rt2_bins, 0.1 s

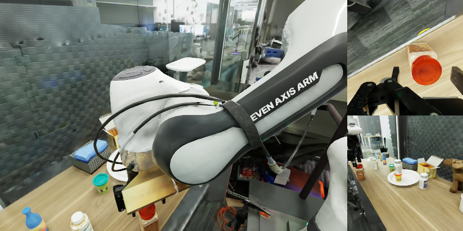R 473 216 116, 0 1 -100, 62 79 1, 69. Camera 301 429 530, 37 -79 -49, -90 -43 0

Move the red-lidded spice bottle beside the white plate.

0 128 128 126 128 128 128 39
